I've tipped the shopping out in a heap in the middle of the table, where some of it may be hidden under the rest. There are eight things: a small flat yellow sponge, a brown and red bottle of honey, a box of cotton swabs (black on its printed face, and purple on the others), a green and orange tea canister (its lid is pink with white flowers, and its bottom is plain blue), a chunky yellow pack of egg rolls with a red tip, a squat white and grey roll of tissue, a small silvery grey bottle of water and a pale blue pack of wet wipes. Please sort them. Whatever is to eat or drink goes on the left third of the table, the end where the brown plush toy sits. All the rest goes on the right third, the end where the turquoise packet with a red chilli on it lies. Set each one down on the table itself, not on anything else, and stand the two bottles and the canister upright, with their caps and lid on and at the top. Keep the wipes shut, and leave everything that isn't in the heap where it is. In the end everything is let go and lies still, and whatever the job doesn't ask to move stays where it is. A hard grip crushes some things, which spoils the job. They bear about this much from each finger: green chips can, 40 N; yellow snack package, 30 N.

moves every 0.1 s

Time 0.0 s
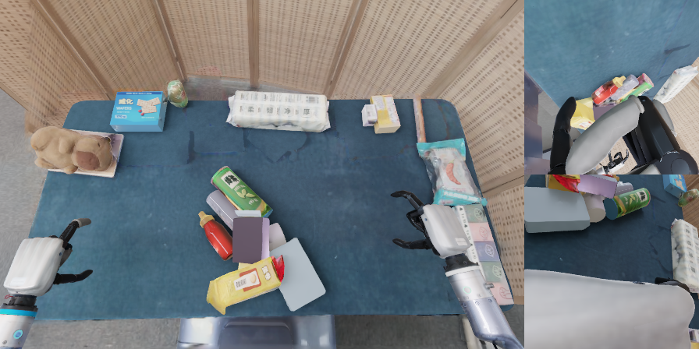C569 R578664284425563520490459590097e614590204 L404665267554578531497466594099e380584197

L508501498503506502500
L516502496505513504500
L526504494508520507500
L531504493510524508500
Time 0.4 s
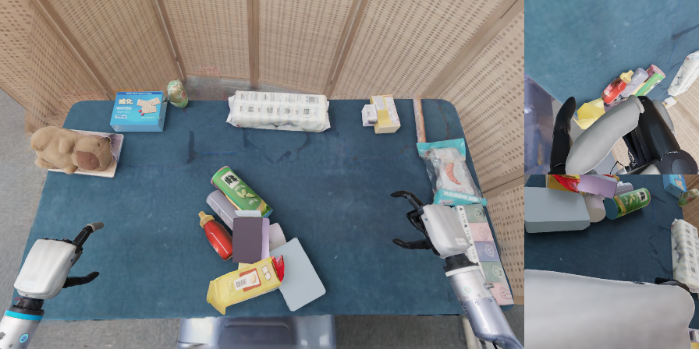C569 R578664284425563520490459590097e614590204 L411666265554580526518459589099e380588198

L535504492511527508500
L534504492511527509500
L535504492511527509500
L535504491511528508500
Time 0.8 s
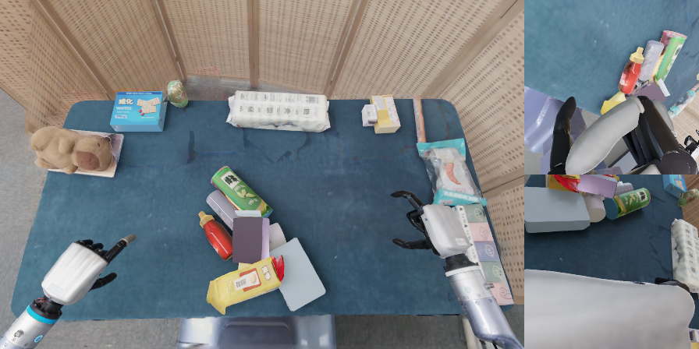C569 R578664284425563520490459590097e614590204 L424668262552584518554451568099e381595203

L535504491511528508500
L535504492511527509500
L535504492511527509495
L535505491511527508495
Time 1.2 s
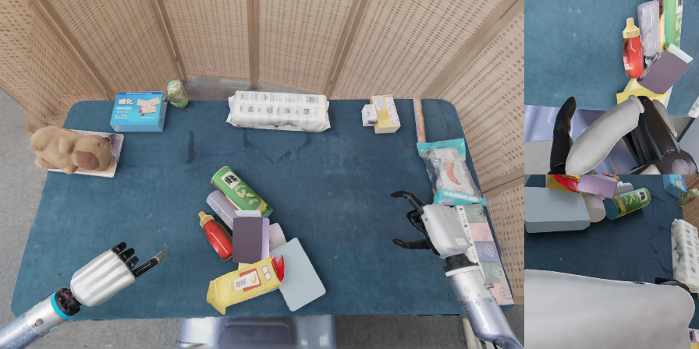C569 R578664284425563520490459590097e614590204 L438670259547588513581452535098e383598213

L535505491510528508500
L534504491510528509500
L534504492511527509500
L533506491511527509500
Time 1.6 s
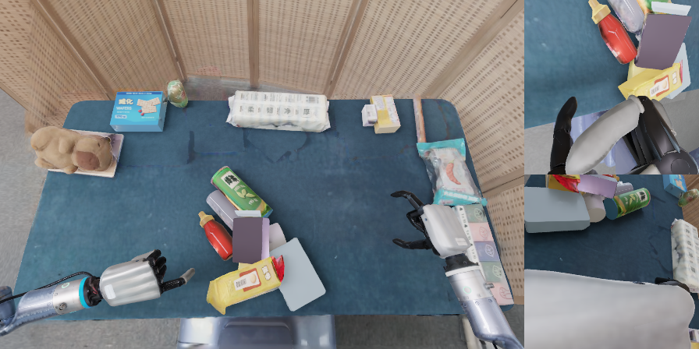C569 R578664284425563520490459590097e614590204 L450672256541591510591459500096e387598223

L533506491511527509500
L533506491511527509500
L534506491510527509500
L534506491511527510500
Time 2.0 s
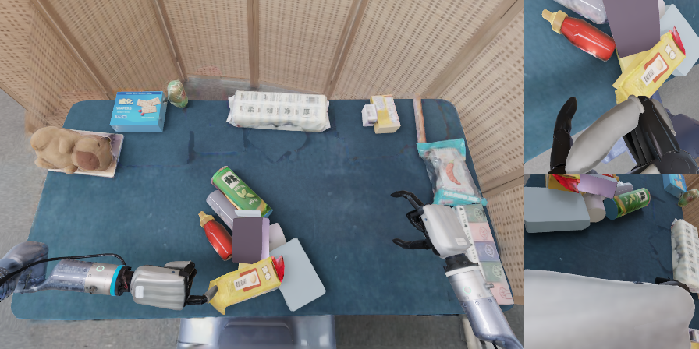C569 R578664284425563520490459590097e614590204 L464674253533594510588474460096e395594236

L534506491511527510500
L532506492511527509500
L532505493511527509500
L533505491511528509500
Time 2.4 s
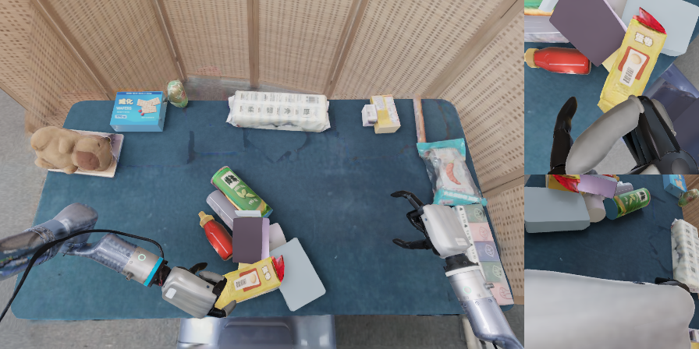C569 R578664284425563520490459590097e614590204 L477676249524596513569493428096e409588248

L532511493511525508496
L531517495510522507500e554496521
L520521500506513505500e543506514
L511520503502506503500
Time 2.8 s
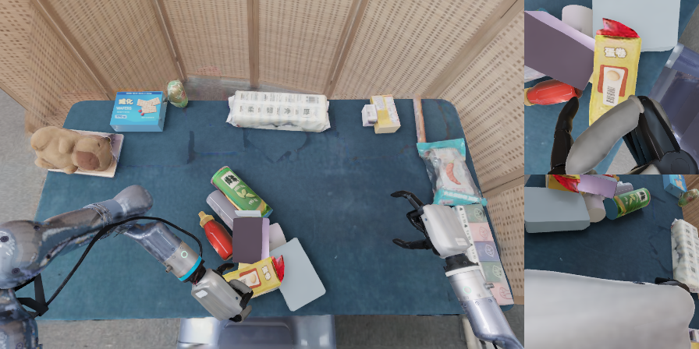C569 R578664284425563520490459590097e614590204 L489682248520596519545508411092e428587256

L502513502
L501503499
hold
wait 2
L501508501
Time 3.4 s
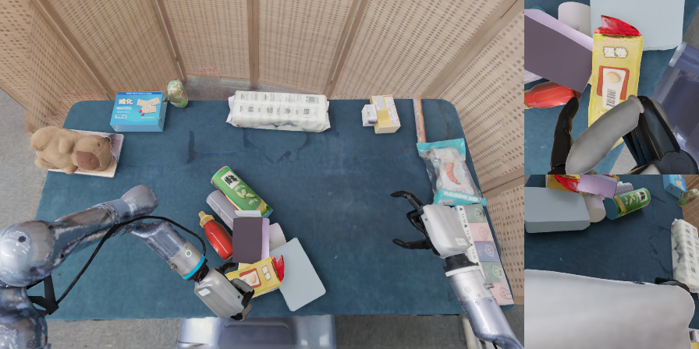C569 R578664284425563520490459590097e614590204 L490685248519596519544509410092e430589256

L503516503
L503521503
L503521502
L502516502
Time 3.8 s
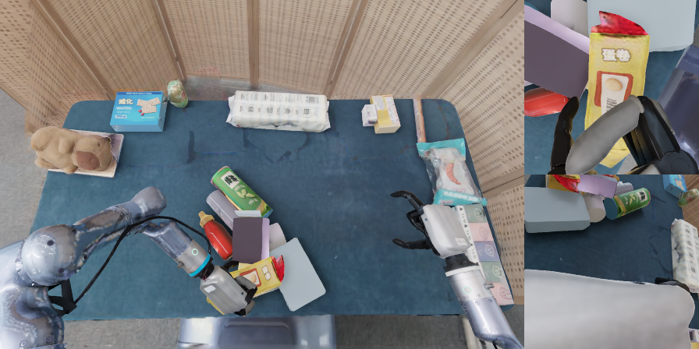C569 R578664284425563520490459590097e614590204 L491693250519596519543509410092e433597257

L502512502
L501506501499500499460e509507500
L500503499499500499460e508502501
L500500500500500500460
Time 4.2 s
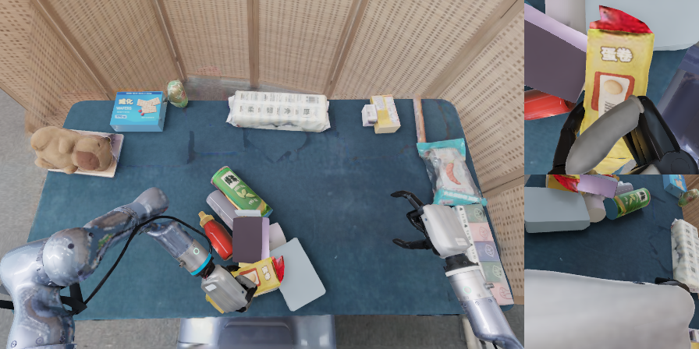C569 R578664284425563520490459590097e614590204 L491695250520596518543508410058e435601256

L501499500500500500460
L501499500500500500460
L501499500500500500460
L501495500
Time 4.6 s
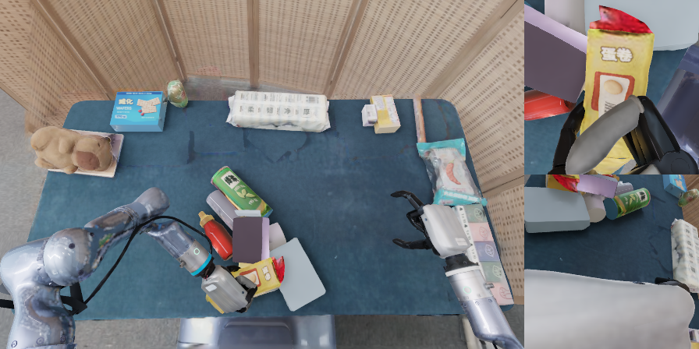C569 R578664284425563520490459590097e614590204 L491695250520596518543508410058e435600257

L500490500
L500481501
L501475501
L502471501
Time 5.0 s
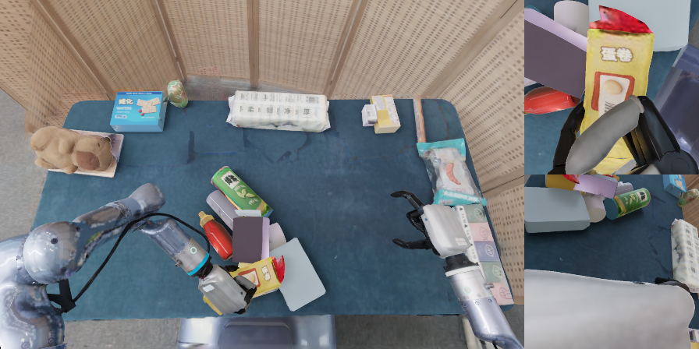C569 R578664284425563520490459590097e614590204 L491688250519596518543508410058e435593257

L501471501
L501482501
L502494501
hold
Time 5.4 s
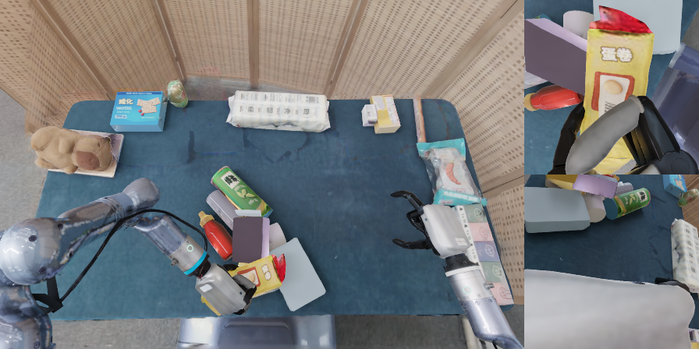C569 R578664284425563520490459590097e614590204 L491682250519596518543509410058e433585257

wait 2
L498483497500498500490
L495468493500496500490
L492451490500493499490
L489442489501492500490
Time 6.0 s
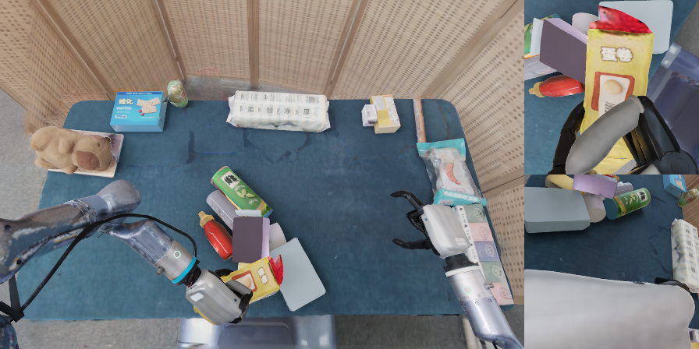C569 R578664284425563520490459590097e614590204 L489671247518596519548508412058e429574254

L485437489500490500490
L482438490500487500490
L472443496500481501490
L465447502500475501490
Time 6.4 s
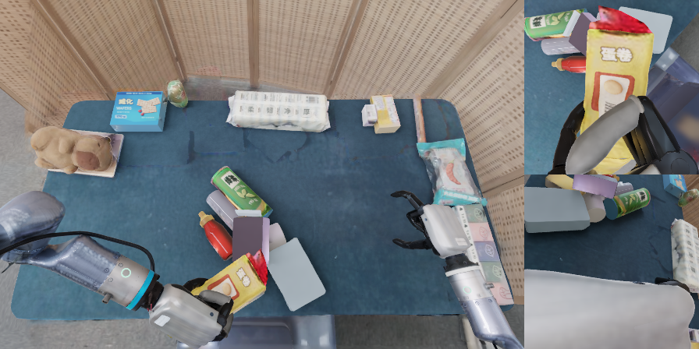C569 R578664284425563520490459590097e614590204 L481646243514597522563508423058e419550238

L458463510500471501490
L456476514500469501490
L454489519500468502490
L455495522500468501490
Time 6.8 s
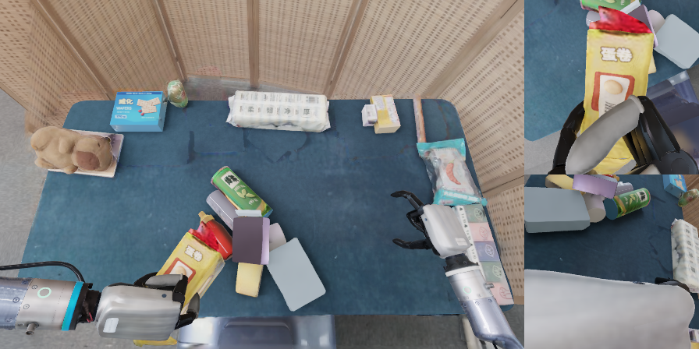C569 R578664284425563520490459590097e614590204 L462634250500597525591510460058e411539215

L454500523500468501490
L455501523500468501490
L455501522499468502490
L454500523499468502490
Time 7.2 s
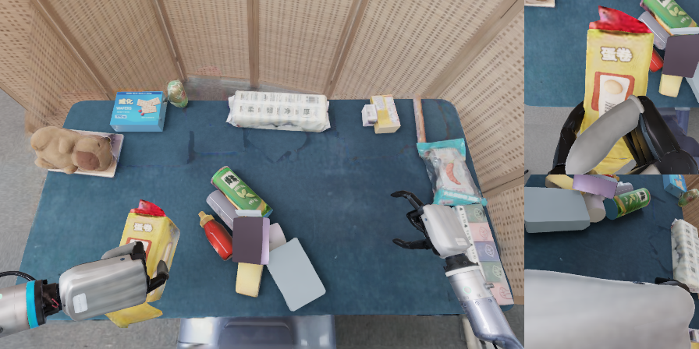C569 R578664284425563520490459590097e614590204 L444634259488597522599512503058e410537205

L454500523500468501490
L454501523500468501490
L454501522500468502490
L454500522500468502490
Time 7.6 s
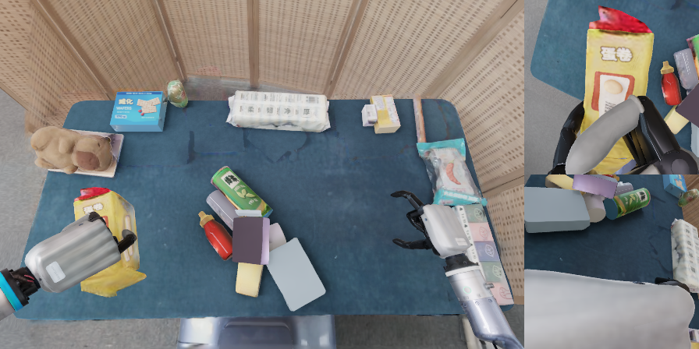C569 R578664284425563520490459590097e614590204 L426634268477596514588514546058e411535199

L454500522499468501490
L453501523499468501490
L455504524500469502490
L456509524500469501490
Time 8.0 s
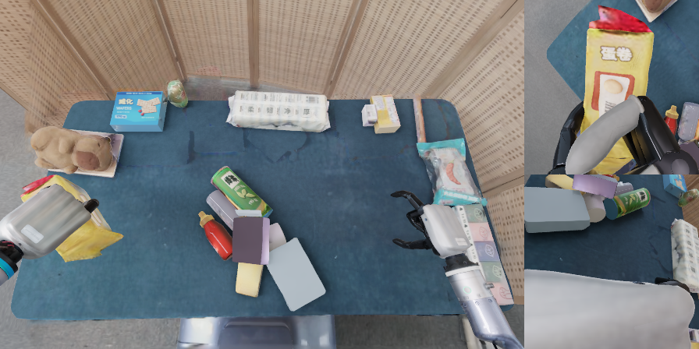C569 R578664284425563520490459590097e614590204 L407635278470595503560516579058e412536200

L459523525499469499490
L460534528499469499490
L466549529499473499490
L468559530500475500490e496547579
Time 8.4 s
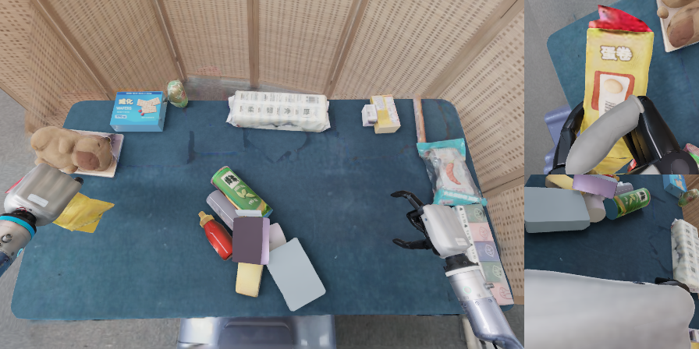C569 R578664284425563520490459590097e614590204 L393649289471595492529517594058e410544220

L477566525499482500490e497557570
L486564521500488499490
L490561521501493500490
L490561521501493500490
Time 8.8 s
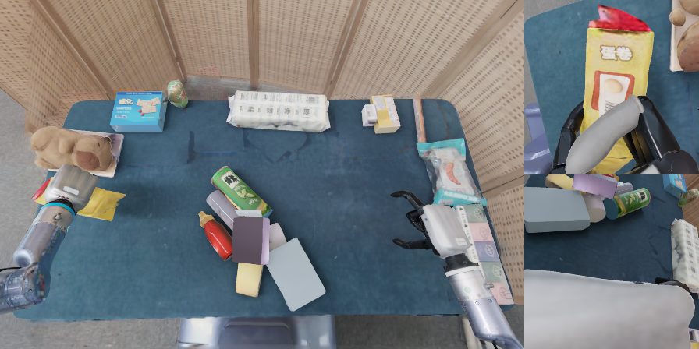C569 R578664284425563520490459590097e614590204 L387675298473595487513517598058e410568243

L491558518500494500490
L493553515500495501490
L495545509500497501490
L497538504
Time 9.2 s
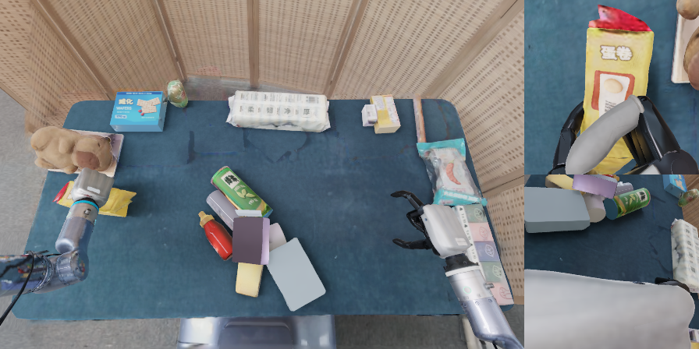C569 R578664284425563520490459590097e614590204 L385696304473595486508517598058e412588249

L498527501
L498520500
L499510500500499500537
L499505498499499500537
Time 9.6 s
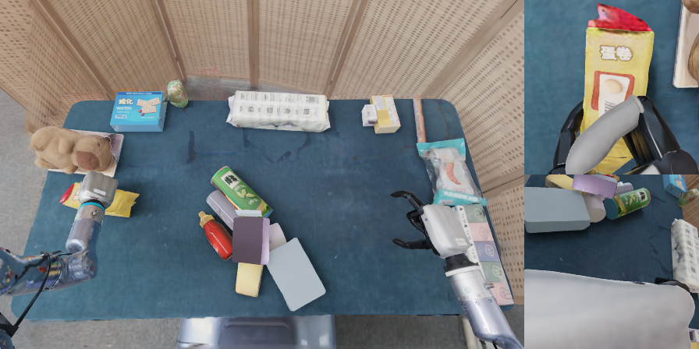C569 R578664284425563520490459590097e614590204 L385701305473595487507516599059e412595249

L500504497499500499528
L500502498499500500506
hold
hold
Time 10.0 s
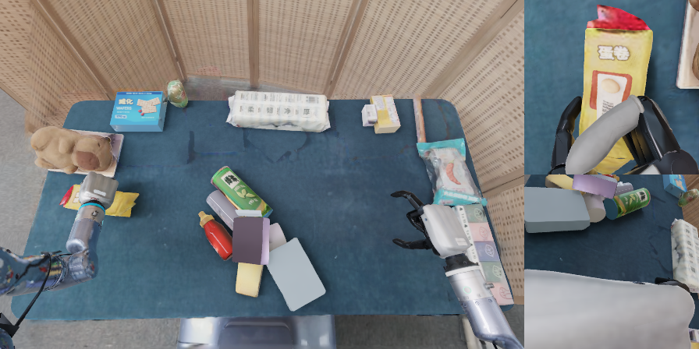C569 R578664284425563520490459590097e613589204 L384702304473595486506517598082e412595250

hold
hold
R485503499500494495500 L503489501
R471506499500488489500 L505477503
R453508498499482485500 L506465505
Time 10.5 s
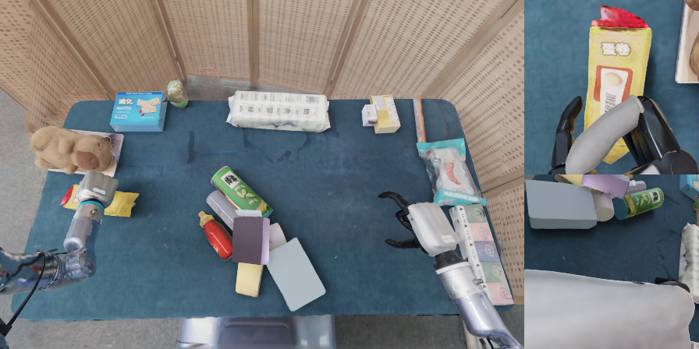C569 R571666284431572513475460588097e613588207 L386697304473595485507518598082e413590250

R445510497498479482500 L506462503
R438510496498477481500 L504467490
R438510496498476481500 L501472479
R437510496497476481500 L499483477
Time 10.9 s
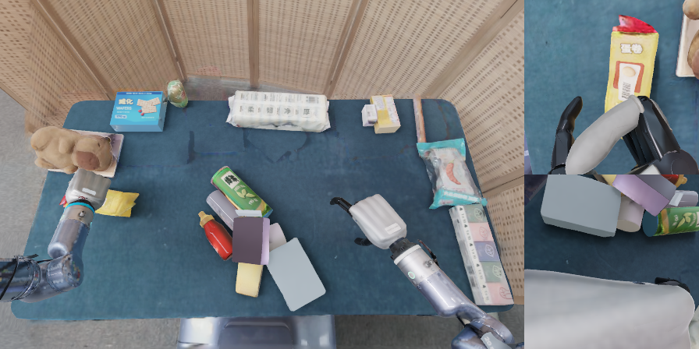C569 R548671283455589492439475575097e607584219 L388685298473595484506518598082e412578248

R437509496498476480500 L499487484
R435509494498475480500 L499493493
R434509494498475481500 L498497498
R435509494498475481500 L498499501
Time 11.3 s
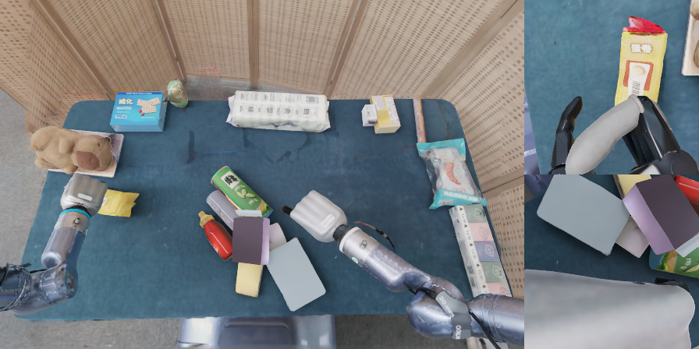C569 R527675282483597482416496554097e596579234 L388683295473595485507518598082e412576247

R436509494499475480500 L499499501
R438511495499475479500
R439511496499475479500 L499499501
R448514498500476480500
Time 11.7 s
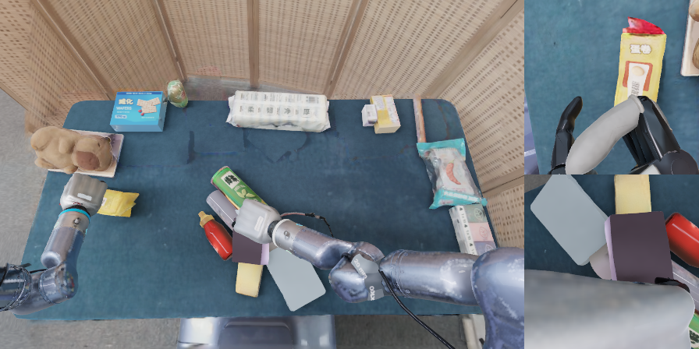C569 R499680279522595480405526518097e563571249 L388683296473595485507517598082e411576247

R455518499501478481500
R478522500500488488500
R495521501501495495500
R505514501
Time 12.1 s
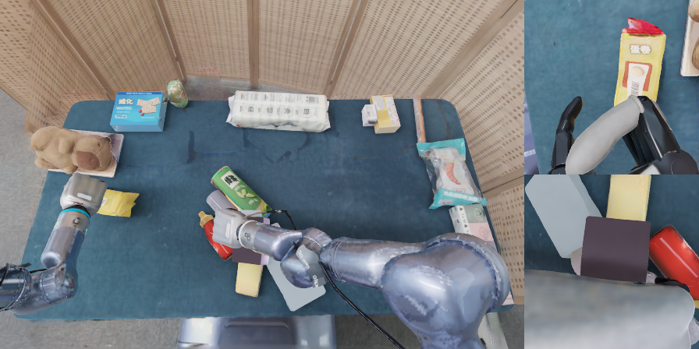C569 R491688278538591485408539503097e546573251 L388683296473595485507517598082e411576247

R503505500
hold
hold
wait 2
R502502501
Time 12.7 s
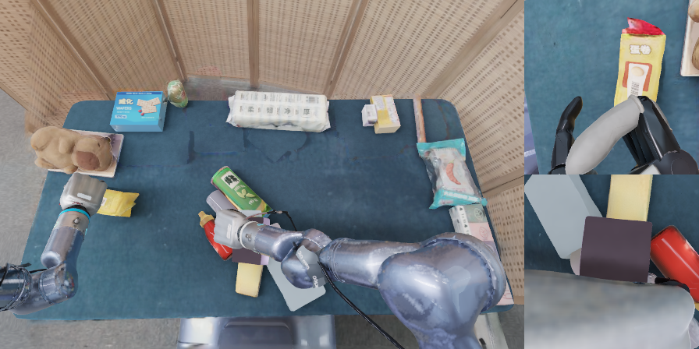C569 R491689278538591485408539504097e546574251 L388683296473595485507517598082e411576247

R503505500
R503507499500500499500
R503507499
R502507499
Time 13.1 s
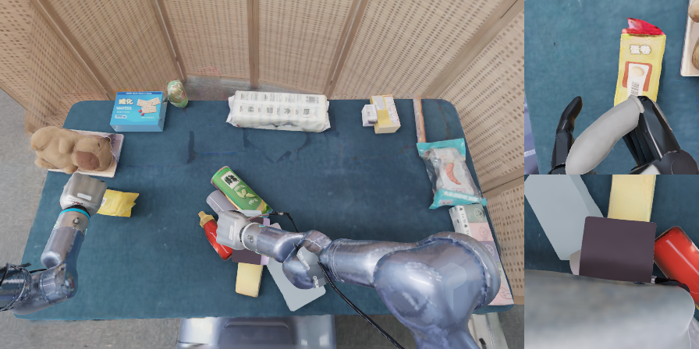C569 R492691278539591485408540503097e546575252 L388683296473595485507517598082e411576247

R502506499
R503507499
R503507500
R503507499
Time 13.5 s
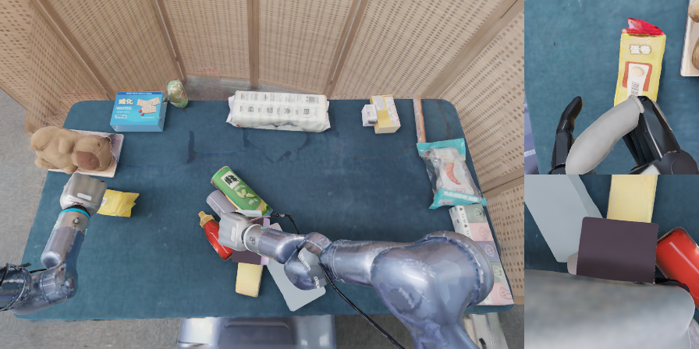C569 R493693278539591485408540503097e546577252 L388683296473595485507517598082e411576247

R503506500
R503507499
R503507499
R503507499
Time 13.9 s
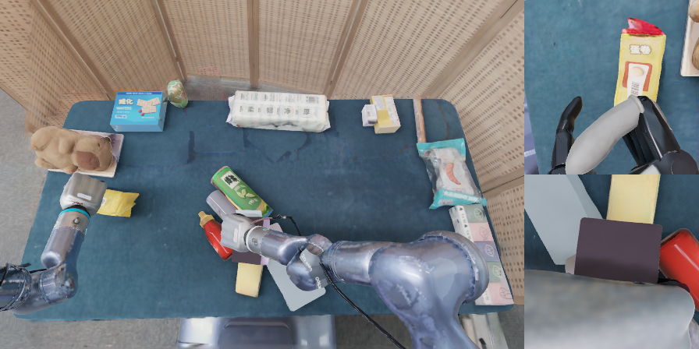C569 R494696277539591485408540503097e546579253 L388683296473595485507517598083e411576247

R503506500
R503506500
R502504500
hold
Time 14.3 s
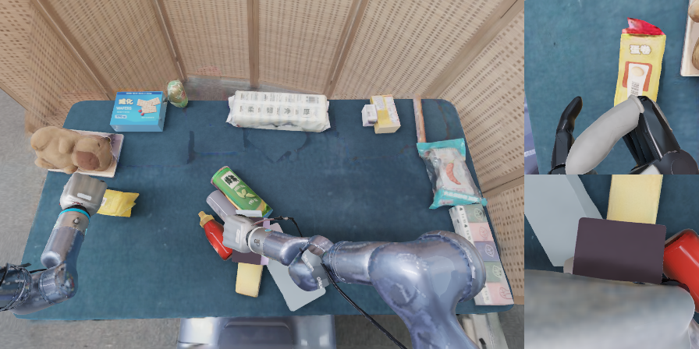C569 R495698277539591485408540503097e547581253 L388683296473595485507517598083e411576247

hold
hold
R500501499500500500460
R499501498499500500460
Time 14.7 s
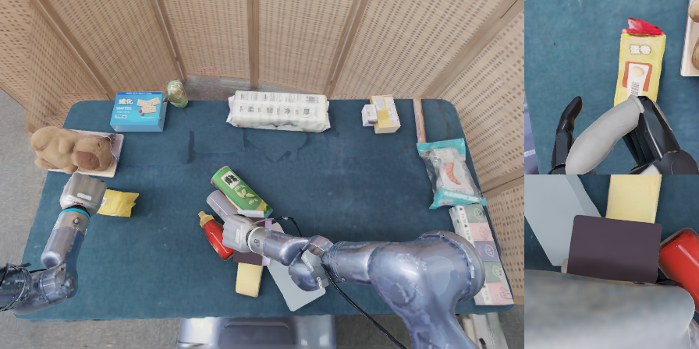C569 R495698277539591486408540504077e547581253 L388683296473595485507517598083e411576247

R500501498499500500460
R500500499500500500460
R499500499500500500460
R499500499500500500460
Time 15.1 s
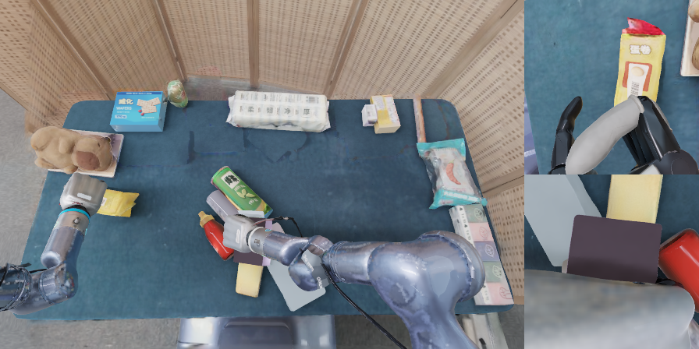C569 R495698277539591485408540503076e547580253 L388683296473595485507517598083e411576247

R499495499
R499490499
R499481500
R499475500
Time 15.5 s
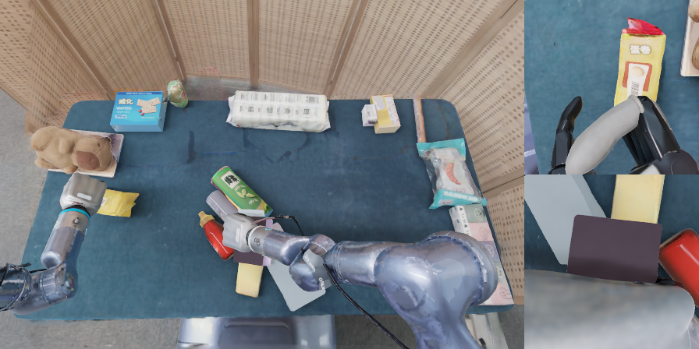C569 R496693277540591485409541504076e547576252 L388683296473595485507517598083e411576247

R499472499
R498471498
R498483498
R497494498
